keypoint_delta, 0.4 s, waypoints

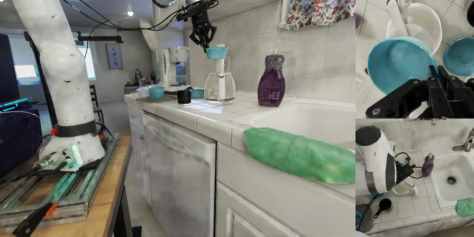R 138 -73 861, 26 95 14, -86 17 48, 4. Camera 375, -1 28 96, 100 4 0

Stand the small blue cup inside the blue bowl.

R433549616489503488499501488
